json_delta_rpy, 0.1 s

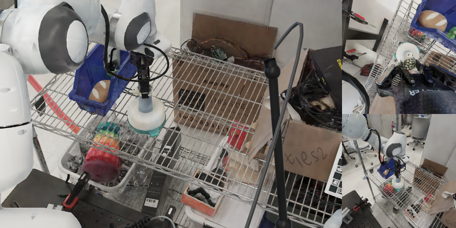R 659 125 146, -3 -2 -100, 84 54 -3, 47. Camera -176 -396 1079, 61 32 -73, 45 -89 -1

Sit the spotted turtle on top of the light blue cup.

{"arm": {"position": {"x": 0.6, "y": -0.2, "z": 0.0}, "rotation": {"roll": -0.1, "pitch": 0.2, "yaw": 0.2}, "grip": 0.07}}
